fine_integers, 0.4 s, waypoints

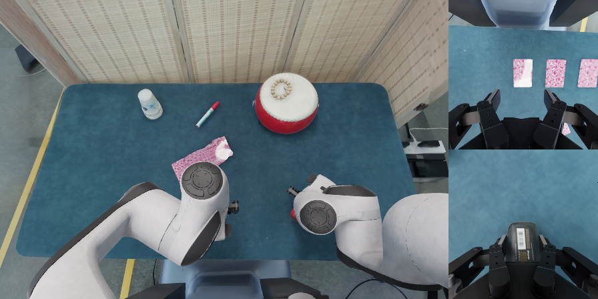R 349 -301 62, 28 -24 -93, -67 -75 -1, 45. L 305 2 166, -2 0 -100, 0 100 0, 66. Camera 199 -34 879, 39 0 -92, -4 -100 -2
34934,-30092,6190,27708,-10578,5417,4512,30547,226,16597,-56,-31259,71,6573

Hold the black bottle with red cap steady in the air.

33482,-25150,7532,27871,-13765,1013,2982,30564,206,16586,-35,-31274,46,6567
